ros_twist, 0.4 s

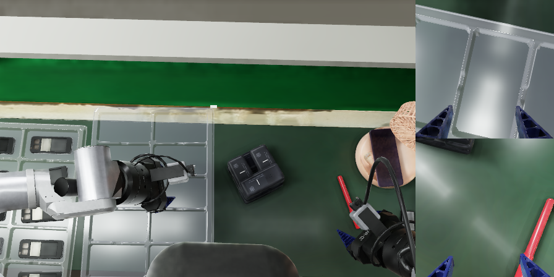R 198 -331 131, 38 38 -85, 71 -71 0, 57. L 277 85 97, 10 -45 -89, -97 -23 0, 57. Camera 154 -9 1125, 23 1 -97, 2 -100 0

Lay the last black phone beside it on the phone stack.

right_twist: {linear: {x: 0.000, y: 0.000, z: 0.000}, angular: {x: 0.00, y: 0.00, z: 0.00}}
right_gripper: {position: 0.057}
left_twist: {linear: {x: -0.006, y: 0.110, z: -0.031}, angular: {x: -0.05, y: -0.03, z: -0.15}}
left_gripper: {position: 0.057}
